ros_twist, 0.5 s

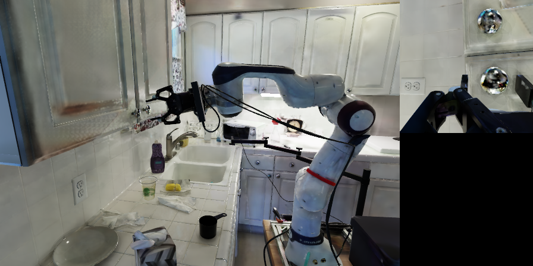R 617 88 719, 92 34 -19, 23 -7 97, 59. Camera 374 864 826, 8 -97 -23, -100 -8 0

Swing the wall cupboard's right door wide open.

twist: {linear: {x: -0.001, y: 0.000, z: 0.001}, angular: {x: 0.00, y: 0.01, z: 0.01}}
gripper: {position: 0.000}
